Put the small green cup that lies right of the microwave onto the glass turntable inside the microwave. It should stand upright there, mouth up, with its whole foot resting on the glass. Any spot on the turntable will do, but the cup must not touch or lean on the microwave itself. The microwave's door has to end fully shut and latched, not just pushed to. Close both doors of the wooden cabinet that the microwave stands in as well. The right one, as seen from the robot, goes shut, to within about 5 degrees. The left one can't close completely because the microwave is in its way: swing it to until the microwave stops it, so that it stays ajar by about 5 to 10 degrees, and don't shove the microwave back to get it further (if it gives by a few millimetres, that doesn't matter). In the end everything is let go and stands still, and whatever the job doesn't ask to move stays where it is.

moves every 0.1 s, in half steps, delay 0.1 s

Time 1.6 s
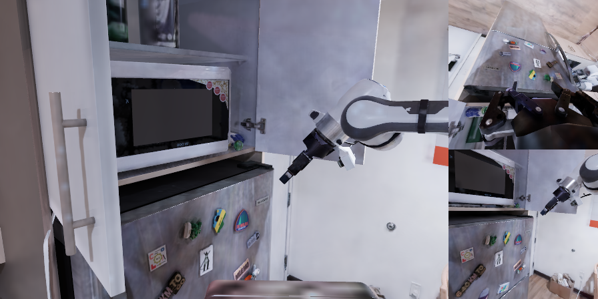C512 R541568473439576522462496408088e658536370

R410398601514476533500
R405398605514476533500
R404396608512476534500
R403394610512478534500
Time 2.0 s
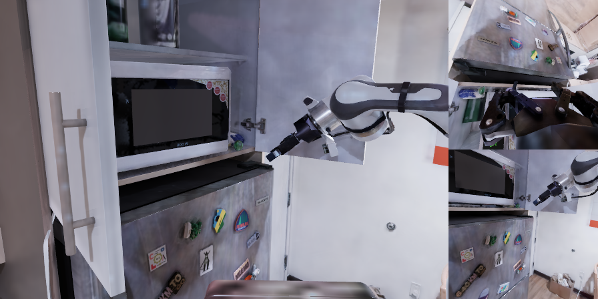C512 R530555486423562517474495404088e653533383

R402394613514478533500
R403392610515478531500
R402392606515476531500
R405392603516478528500
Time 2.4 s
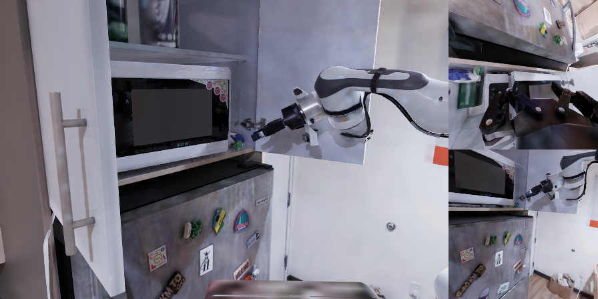C512 R518542500411545510485493401088e640531395

R425412577519484517500
R419412577522486516500
R432438549519490506500
R450466539515494501500
